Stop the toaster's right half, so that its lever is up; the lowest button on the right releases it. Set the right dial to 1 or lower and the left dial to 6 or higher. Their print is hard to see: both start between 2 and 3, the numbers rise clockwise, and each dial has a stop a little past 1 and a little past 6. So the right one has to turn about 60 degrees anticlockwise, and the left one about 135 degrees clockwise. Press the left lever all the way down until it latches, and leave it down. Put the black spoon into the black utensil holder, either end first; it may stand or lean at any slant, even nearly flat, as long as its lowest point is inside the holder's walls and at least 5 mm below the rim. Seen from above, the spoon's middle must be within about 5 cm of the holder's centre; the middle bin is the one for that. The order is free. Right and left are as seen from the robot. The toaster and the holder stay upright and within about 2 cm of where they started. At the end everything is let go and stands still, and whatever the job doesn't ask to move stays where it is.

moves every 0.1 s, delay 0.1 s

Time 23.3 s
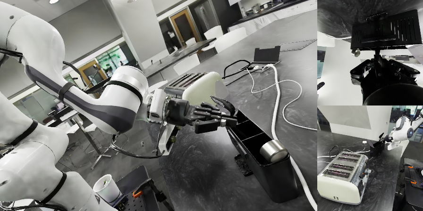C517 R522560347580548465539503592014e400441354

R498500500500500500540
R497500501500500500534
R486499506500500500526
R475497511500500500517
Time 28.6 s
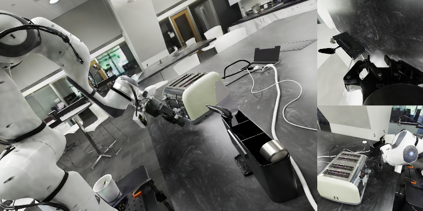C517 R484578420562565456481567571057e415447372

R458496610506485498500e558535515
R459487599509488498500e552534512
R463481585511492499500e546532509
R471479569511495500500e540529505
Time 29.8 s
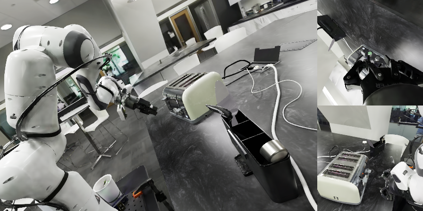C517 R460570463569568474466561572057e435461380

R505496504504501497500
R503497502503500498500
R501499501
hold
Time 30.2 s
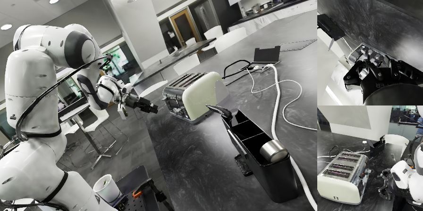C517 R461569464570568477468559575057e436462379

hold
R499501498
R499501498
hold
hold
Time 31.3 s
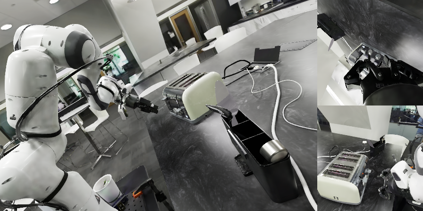C517 R464570464571566476469560574048e437463380

R522526509493500500500
R521525511493499500500
R521523512493499500500
R520521510493499501500
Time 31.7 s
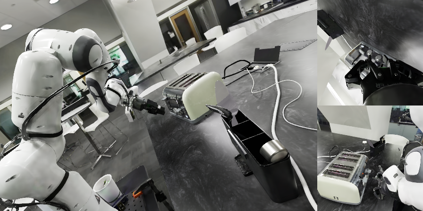C517 R470577465573564474470563572048e440467384

R518517509494499501500
R515514507494499501500
R513511506495499500500
R509508506495499500500
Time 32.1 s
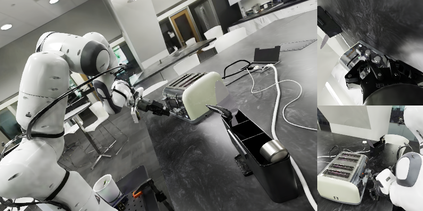C517 R474581466573563473470564570048e442471386

R508506505496499500500
R508506505496499501500
R510506504496500501500
R511507504496500501500
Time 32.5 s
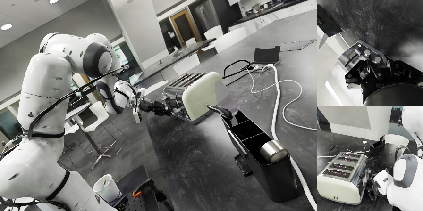C517 R476582466573563472470565570048e443473386

R510506504496499501500
R507506505496499501500
R504505505497499501500
R503504505497499501500
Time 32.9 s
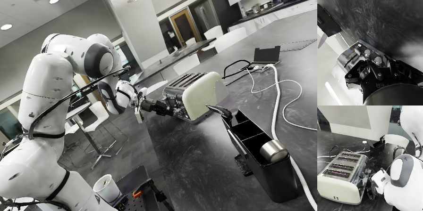C517 R478583466572563472471565570048e444473387

R503503505497499501500
R503503505497499501500
R502503504497499501500
R501502503
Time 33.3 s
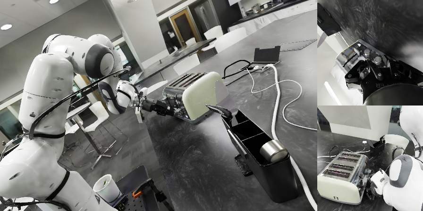C517 R479584467572563471470566569048e444474387

hold
hold
hold
R499499498
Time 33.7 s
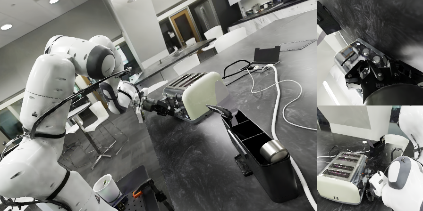C517 R479584467572563471469567568048e444475388

R499499498
R499499498
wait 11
R499499499501500499460
R498498499501500499460
R499498499501500499460
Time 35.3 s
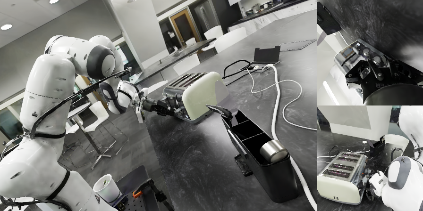C517 R478584467572563471469567567035e444475388

R499498499501500499464
R500499500505500501473
R500499500509500502473
R500499500517500505473
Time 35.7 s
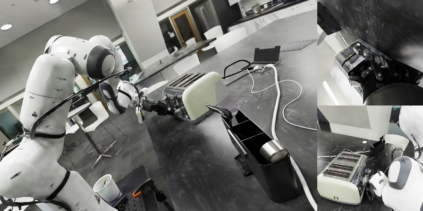C517 R478584467571564471469566568027e444474386

R499500501523500507490
R499500501527500509490
R499499501528500509490
R499499501529500508490
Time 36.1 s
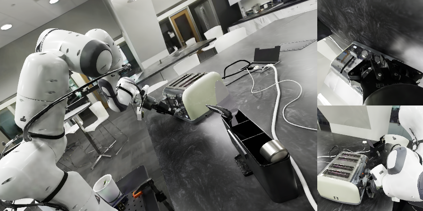C517 R478584467563576485464546581027e447471376

R499499501529500508490
R499499501529500507490
R499499501528501507490
R499498501528501508490
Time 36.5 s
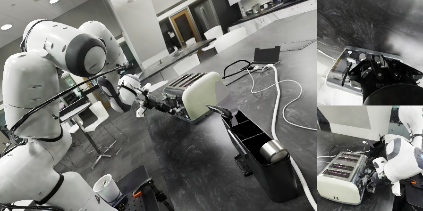C517 R478585468555583507461518590027e449469362

R499498501528501508490
R499498501529502509490
R499498501529502510490
R499498501529502511490
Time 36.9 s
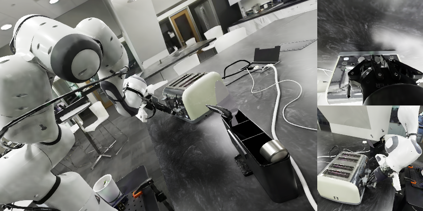C517 R478585468547583529462490592027e451471349

R500497501529502511490
R500497501529502511490
R500497501529501512490
R500497501525501510490
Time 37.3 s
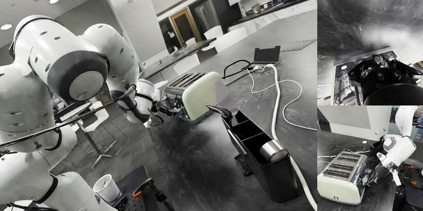C517 R478585469540577550465463586027e455480337

R500497500520501509490
R500498500514501506521
R500498500509501504521
R500498499506501503521
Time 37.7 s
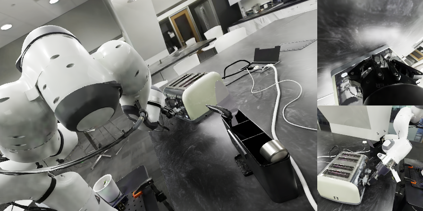C517 R478585469535572559469449580035e458489329

R498498501504500502513
R496498503500499500500
R495498504496498498500
R496498503488498495500
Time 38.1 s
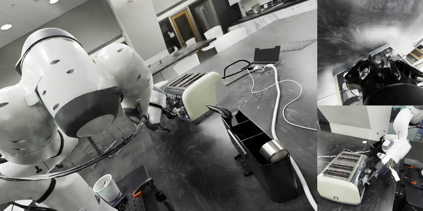C517 R478585468535572560470449580048e458489329

R497499501480498492500
R500498500475498488500
R502496499472498486500
R504495498471498485500
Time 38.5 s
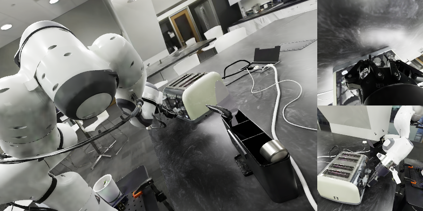C517 R476586469538580546466466588048e456481337

R506494497471498485500
R508493497472498485500
R509493498472498486500
R509494498472498486500
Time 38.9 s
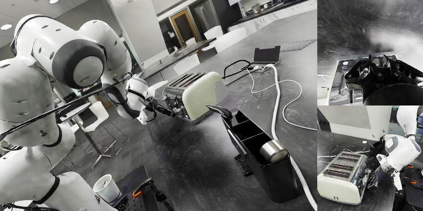C517 R476585468549584523462496593048e451471352

R509495499472498487500
R508496499472498487500
R508497499472498488500
R508497500472498489500
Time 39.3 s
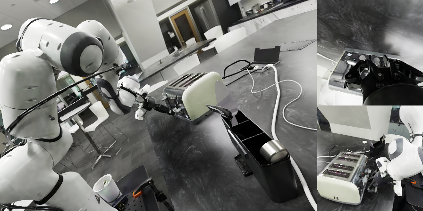C517 R476585467560580501463526589048e447468366

R507497500472499489500
R507496501472499490500
R506497501472499490500
R504499502477499493500
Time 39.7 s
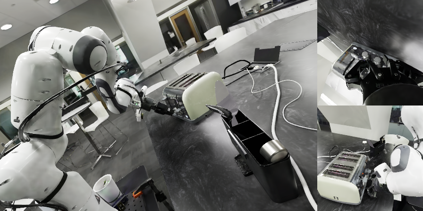C517 R478583466570569482467554578048e444469379

R503503503481500496500
R503506502487500499500
R504507501492501501500
R503507500495501502500
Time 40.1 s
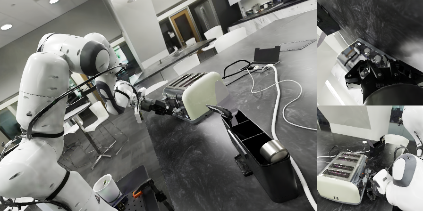C517 R478582467574562474470565570048e442471387

R503506499496501502500
R502505500496501502500
R501505500496501502500
R500505501497501502500
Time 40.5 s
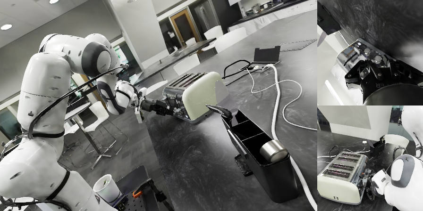C517 R479583467574562472470566569048e442472388

R499504501
R499502501
hold
hold
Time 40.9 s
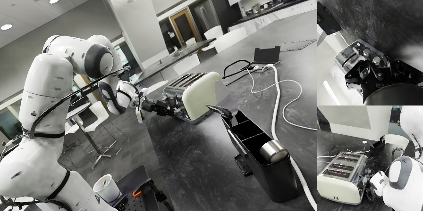C517 R478584467572563471469567568048e443474389

hold
hold
R500499499501500499460
R500499499501500499460
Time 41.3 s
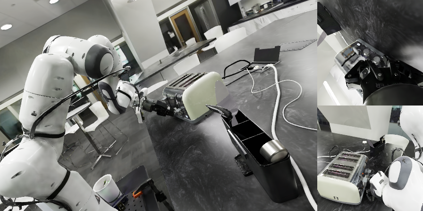C517 R478584467572563471469567568045e443474389

R500499499501500499460
R500499499501500499464
R500499499505500501473
R500499500509500502473
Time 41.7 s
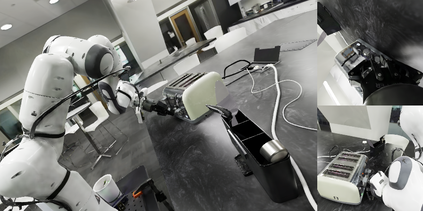C517 R478584467572563471469567568027e443473388

R500499500516500506473
R500500501523500508490
R500500501528500510490
R500500501529500510490
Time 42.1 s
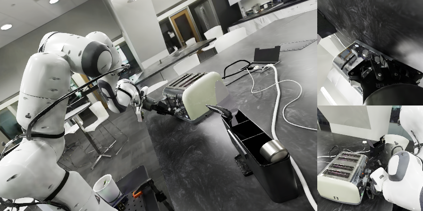C517 R478584467567572480466554577027e444471381

R500499501530500509490
R500499501529500508490
R500499501529500508490
R500499501529500508490
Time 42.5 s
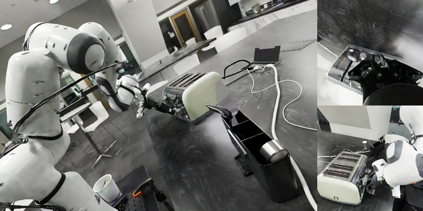C517 R478584468558582499462527589027e446467367

R500499501530500508490
R500498501530501509490
R500498501529501509490
R500498501528501510490
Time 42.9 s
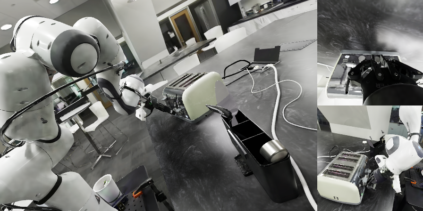C517 R478585468550584522462499592027e448468355

R500498501528501510490
R500498501529501511490
R500497501526501510490
R500497501523501509490
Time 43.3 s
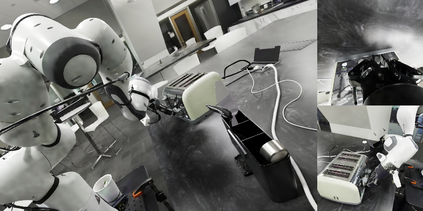C517 R478585468542580543464472589027e452473344

R500497501519501508490
R500498500516501506490
R500498500513500506490
R500498500512500505490
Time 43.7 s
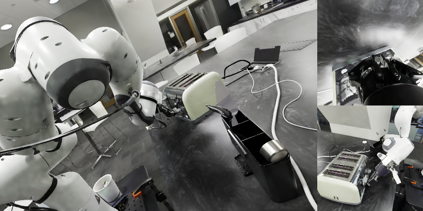C517 R477585469538575554467457584027e455481335

R500498500512500505490
R500498500512500505490
R500498500511500504490
R500498500511501505490
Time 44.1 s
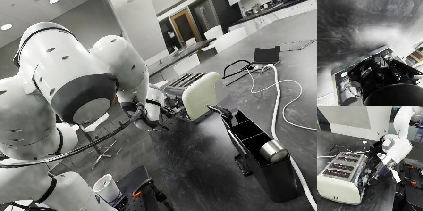C517 R477585469536572559468450580027e457486331

R500500500500500500490
R500500500500500500490
R500499500
hold
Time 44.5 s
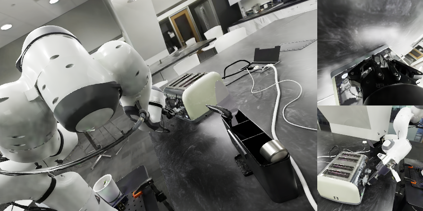C517 R477585469535571561469448579027e458489329

hold
R500499500499500500525
R499499500499500500525
R499499499499500500525
R498499500499499500518
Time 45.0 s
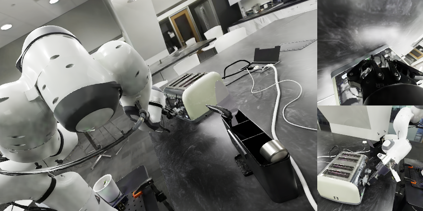C517 R478585469535572560469448580043e458488329

R493498498499499500509
R489498496499498501500
R484498492498498500535
R480498488497498499535
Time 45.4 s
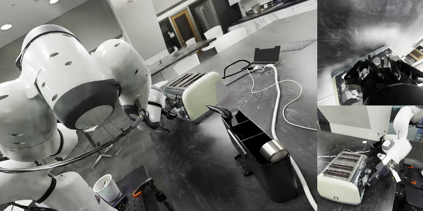C517 R476585469535572560469449580056e457487330

R486498484491497496532
R495497480486496492523
R503496478482495489515
R506496478479494487506
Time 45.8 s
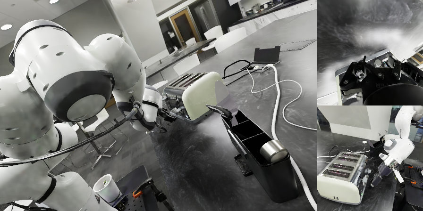C517 R475586465536577553464459584088e454481333

R507497478478494486500
R507497478478494485500
R507497479479494486500
R506498480481495488500
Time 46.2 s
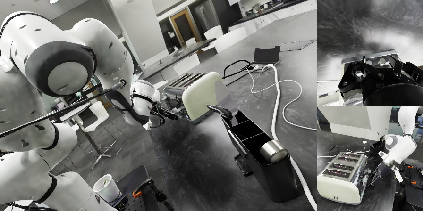C517 R478586460543581539456481588087e449470340

R504498481484495490500
R501499485489496493500
R501501486490497494500
R501502486489497495500
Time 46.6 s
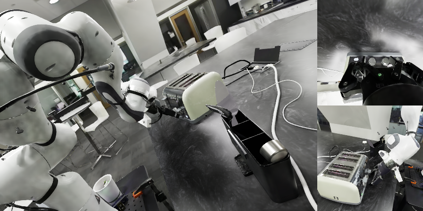C517 R480585457549582530452496588087e444463345

R501503486488496495500
R501502487488496494500
R499502490491497496500
R498502492494498497500
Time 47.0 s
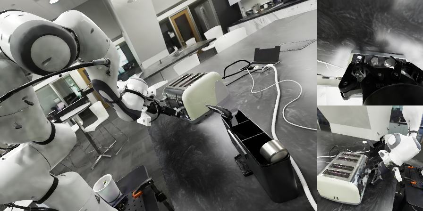C517 R481585455553582523450507586087e441461348

R498502493497498499500
R498503494
R499503494
R498503495
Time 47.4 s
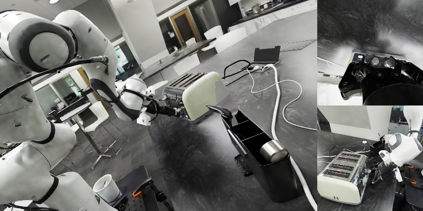C517 R481585454554581522450510586087e441460349

R498503495
R498502496
R499501497
hold
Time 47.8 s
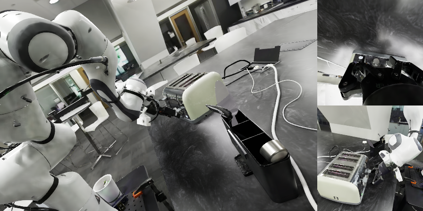C517 R481586453553582522449511585087e441460349

hold
R499499502
R499499503
R499499503
R499499502
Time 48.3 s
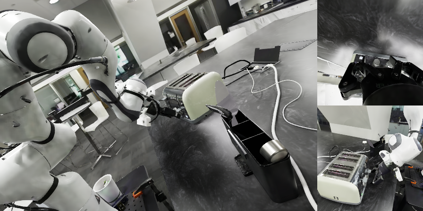C517 R481586452553582521449511585087e440460348

R499499502
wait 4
R501503499
R503505498
R503505498
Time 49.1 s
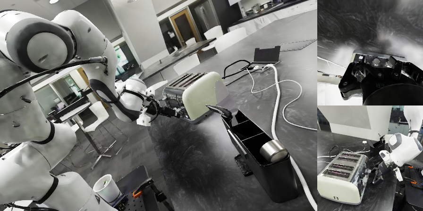C517 R481585453554581522449511585087e440460348

R504508497
R504509497
R504509498
R504510498
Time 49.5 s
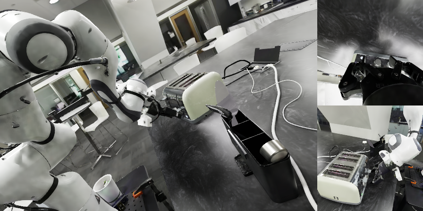C517 R482586451554581522448512585087e441460348

R505510498
R504509499
R505509500
R506509500
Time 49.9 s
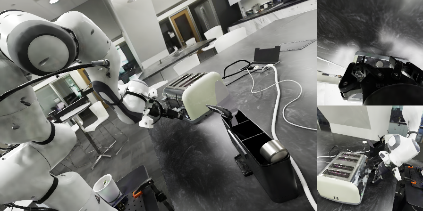C517 R483588450554581522448512585087e442461347

R506508501
R507506503
R509504506
R510503507
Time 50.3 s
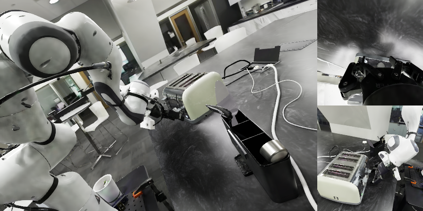C517 R484589449554582521448512585087e443462346

R510503508
R509504508
R508504508
R507505508
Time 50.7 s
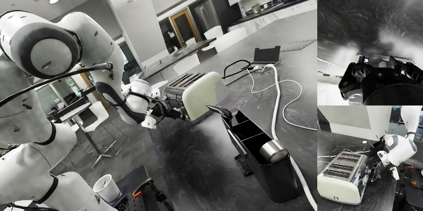C517 R486589449554581522450511586087e444463346

R507505508
R507505508
R507504508
R507504508
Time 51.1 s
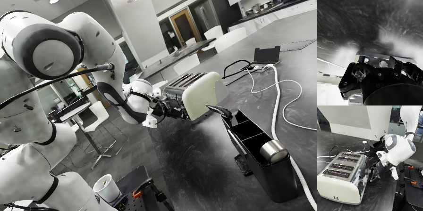C517 R487589450554581522450510586087e444464346

R507504509
R507504509
R507504508
R507504508
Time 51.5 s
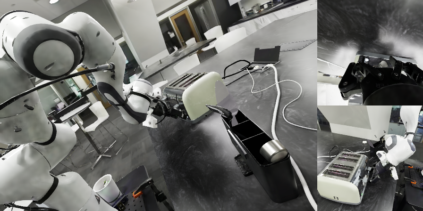C517 R487589450554581522450511586088e444464346

R507504508
R500500500500500500500
R500500500
hold
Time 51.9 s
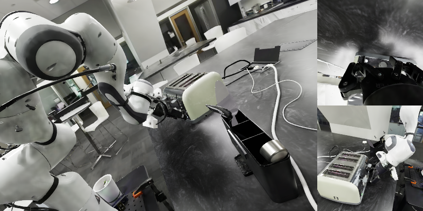C517 R487590450553582522449510586088e445464346

hold
R492500498
R484500497
R482496499507502503460
R483492502514506507460
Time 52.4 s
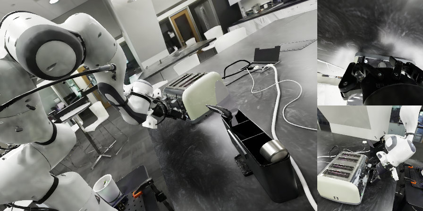C517 R485590451553582523449509585084e445464345

R486488502519509510464
R488488501521510512473
R488489502521510513482
R487490503521510513491
